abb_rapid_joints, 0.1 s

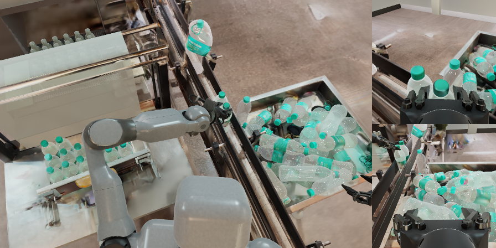R joints 24 -39 -38 91 56 -32 -80, 287 -575 306, 71 39 -59, 47 -88 -3, 89. L joints 121 76 -89 -90 -135 14 -28, 638 -132 241, 68 -46 -57, -56 -83 0, 49. Camera -127 5 1296, 53 3 -85, 6 -100 0
T_ROB_R: MoveAbsJ [24.0,-38.8,-37.6,91.4,56.3,-32.0,-79.5], vmax, fine, tool0;
T_ROB_R: g_MoveTo 89.4;
T_ROB_L: MoveAbsJ [120.7,75.6,-89.3,-89.8,-134.8,14.1,-28.1], vmax, fine, tool0;
T_ROB_L: g_MoveTo 49.0;

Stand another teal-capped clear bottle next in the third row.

T_ROB_L: MoveAbsJ [121.4,75.5,-90.1,-89.5,-134.2,14.6,-28.5], vmax, fine, tool0;
T_ROB_L: g_MoveTo 7.4;
